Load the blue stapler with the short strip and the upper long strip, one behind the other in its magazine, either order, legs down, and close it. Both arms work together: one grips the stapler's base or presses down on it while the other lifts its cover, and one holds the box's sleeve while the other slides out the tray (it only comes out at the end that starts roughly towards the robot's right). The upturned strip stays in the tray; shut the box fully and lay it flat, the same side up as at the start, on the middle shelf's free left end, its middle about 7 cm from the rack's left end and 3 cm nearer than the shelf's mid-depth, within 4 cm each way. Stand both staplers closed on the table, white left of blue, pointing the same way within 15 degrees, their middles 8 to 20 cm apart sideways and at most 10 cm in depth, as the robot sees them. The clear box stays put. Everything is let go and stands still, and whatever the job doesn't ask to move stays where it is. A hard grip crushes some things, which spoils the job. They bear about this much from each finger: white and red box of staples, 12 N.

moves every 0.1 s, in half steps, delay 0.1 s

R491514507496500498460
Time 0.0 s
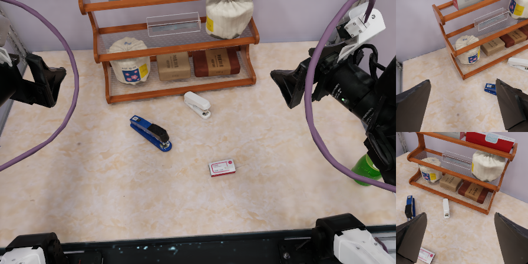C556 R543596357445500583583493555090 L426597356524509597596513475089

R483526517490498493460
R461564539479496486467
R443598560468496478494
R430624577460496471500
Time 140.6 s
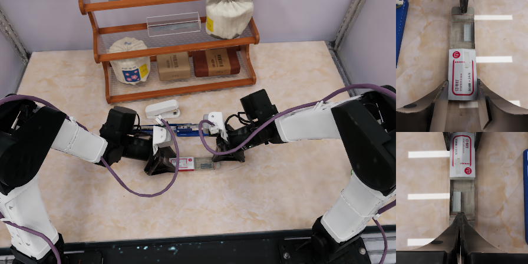C556 R509680350418557495496502600000 L486684349591540505506498400038

hold
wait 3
R506494500
R514488501
R528488502
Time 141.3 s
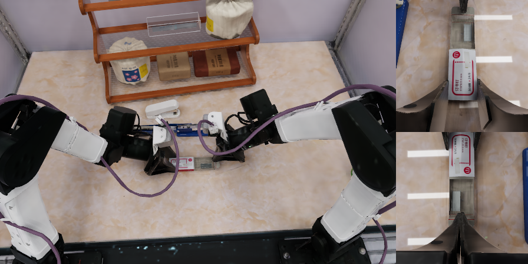C556 R509680350419558495496502600000 L486684349591540505506498400038

R542490505
R542502507
R536510501
R519522493498492506500
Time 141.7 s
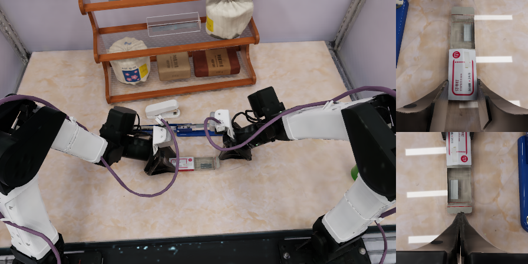C556 R515679352420559499499501600000 L486684349591540505506498400038

R507530488498492506500
R501534486496492506500
R499536486494494506500
R501532484494496506500
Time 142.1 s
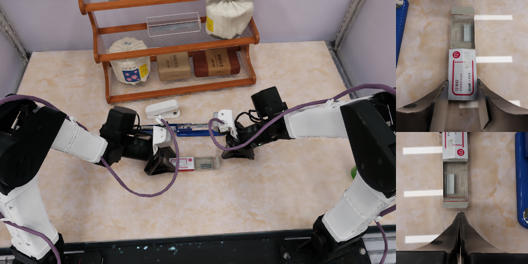C556 R515681353419559498498500600000 L486684349591540505506498400038

R501528482494496506500
R501526480494496506500
R504526478492496503500
R504526476490496503500
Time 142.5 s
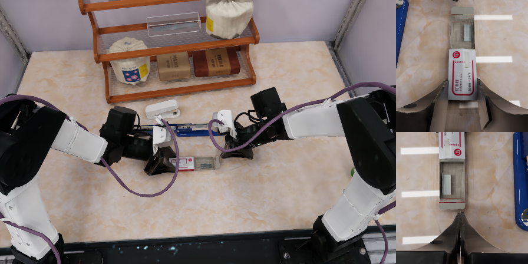C556 R515681354419558499498498600000 L486684349591540505506498400038

R504526474490496503500
R504526474490496503500
R506522478492496503500
R503512486494496502500
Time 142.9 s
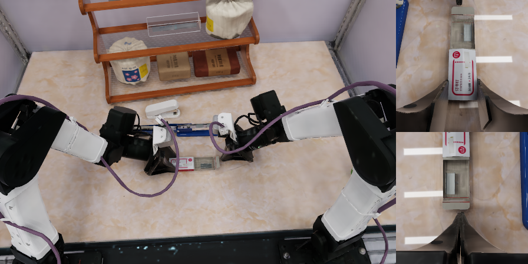C556 R515684351419558496497502600000 L486684349591540505506498400038

hold
hold
hold
hold
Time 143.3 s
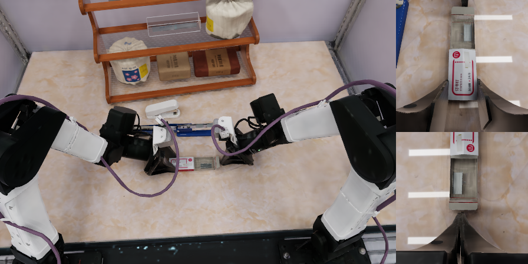C556 R515684350418557494495502600000 L486684349591540505506498400038

hold
hold
hold
hold
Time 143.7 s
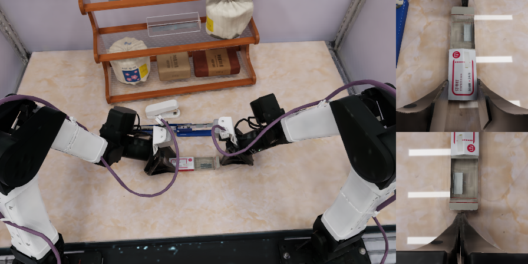C556 R515685350418557494494503600000 L486684349591540505506498400038

R500498504
R500498506
R500498506
R500498506
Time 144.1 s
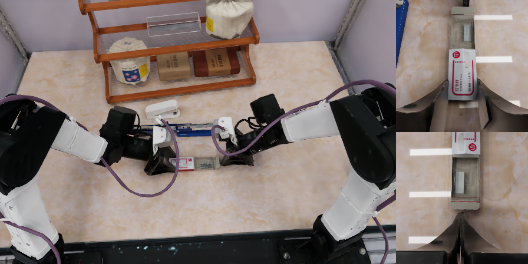C556 R515685349418557494495503600000 L486684349591540505506498400038

R500498506
R498498506
R498498506
hold
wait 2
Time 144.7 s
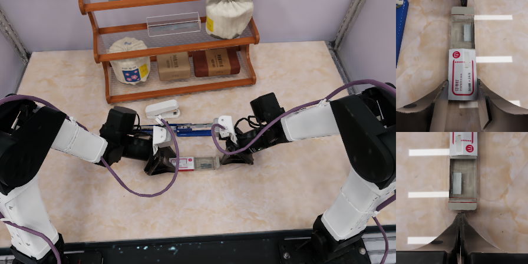C556 R515684350418557494495503600000 L486684349591540505506498400038

hold
R498502500
R496502500
R494502500
R492502501
R486500501
R482500501
R476498500
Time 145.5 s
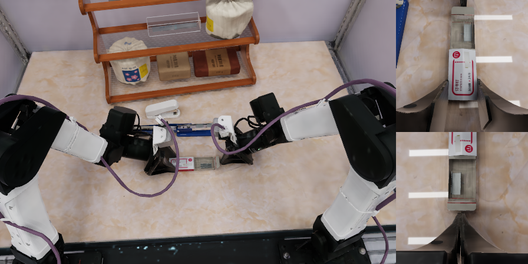C556 R514684350418557494495503600000 L486684349591540505506498400038

R474496500
R474494502
R476492504
R477492506
